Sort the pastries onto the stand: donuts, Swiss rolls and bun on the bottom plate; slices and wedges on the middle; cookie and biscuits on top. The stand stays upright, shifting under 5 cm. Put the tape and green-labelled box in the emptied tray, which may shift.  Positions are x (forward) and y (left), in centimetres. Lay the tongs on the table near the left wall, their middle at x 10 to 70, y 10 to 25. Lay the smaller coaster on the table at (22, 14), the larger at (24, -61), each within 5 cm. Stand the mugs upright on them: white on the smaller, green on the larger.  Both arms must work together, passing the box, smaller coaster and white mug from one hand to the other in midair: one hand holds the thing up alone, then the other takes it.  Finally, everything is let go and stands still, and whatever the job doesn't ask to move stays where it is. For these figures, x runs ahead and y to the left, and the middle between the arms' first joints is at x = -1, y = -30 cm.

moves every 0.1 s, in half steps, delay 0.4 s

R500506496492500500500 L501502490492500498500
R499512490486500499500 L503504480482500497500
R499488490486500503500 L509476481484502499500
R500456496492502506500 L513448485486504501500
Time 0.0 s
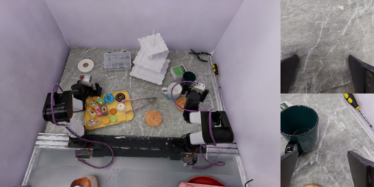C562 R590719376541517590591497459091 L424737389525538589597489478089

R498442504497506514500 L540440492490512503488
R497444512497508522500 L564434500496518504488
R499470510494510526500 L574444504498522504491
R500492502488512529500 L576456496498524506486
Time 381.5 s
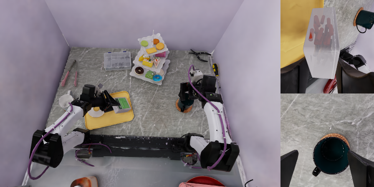C562 R573704361480572566598510519091 L467722344569563535556422528041

R544484505497528490500 L500504504502500498513
R528488504500518494500 L500506502500500500511
R520490503502512496500 L500506500
R516490503502510496500 L498510500502502500500
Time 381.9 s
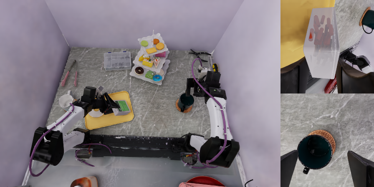C562 R583701362498577564600504498091 L467724343569564535557423528042

R514490503504508496500 L496512498504504498500
R512490505504506496500 L488522495504504498511
R510490505504506498500 L486526493504504498511
R510490505504506498500 L483532485502506498515
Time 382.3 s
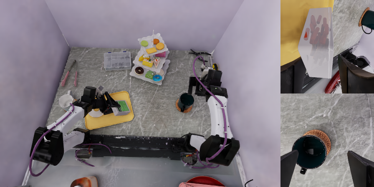C562 R585701362502578563600503493091 L467724344569563535557423528053

R508492506504504498500 L483532481500508498508
R504494504 L491520482500508498505
R502496504 L489512481500510496500
R500496504 L491504479500510496500
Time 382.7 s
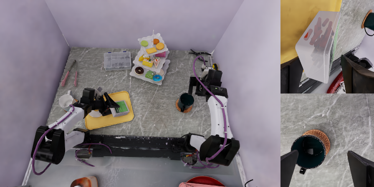C562 R586700362504577563600502492091 L464729343568564537557423528066

R500496504 L489504477498508496500
R500496504 L488504473496508496500
R500498504 L488502471494508496500
R500498502 L486498473494506496500
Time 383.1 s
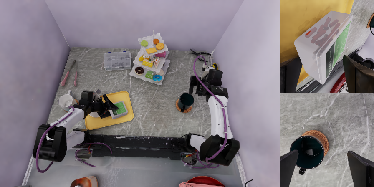C562 R586700362505577563600501490091 L461732342568564536558423527070

L491496475494506496500
L493492478496504494500
L493492482496502494500
L497492484496502494500
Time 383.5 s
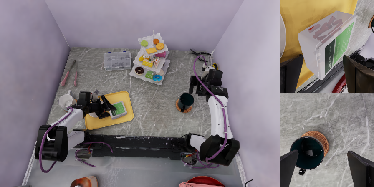C562 R586700362505577564600501490091 L458733341567564536559424527070

L501492482496504496500
L505494482496506496500
L505492482496506496500
L507494484496504494500
